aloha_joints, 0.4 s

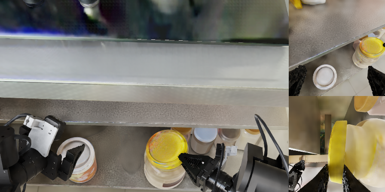R joints -19 153 48 87 -73 71, 397 -161 188, 59 80 -11, -4 -11 -99, 21. L joints 3 81 33 12 27 18, 371 127 352, 73 -44 -52, -50 -86 2, 93. Camera 35 -69 1099, 52 2 -85, 3 -100 0
[0.048, 1.414, 0.579, 0.208, 0.478, 0.310, 0.99, -0.340, 2.676, 0.832, 1.521, -1.269, 1.232, 0.23]

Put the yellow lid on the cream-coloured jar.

[0.048, 1.414, 0.579, 0.208, 0.478, 0.310, 1.00, -0.351, 2.643, 0.809, 1.468, -1.260, 1.224, 0.39]
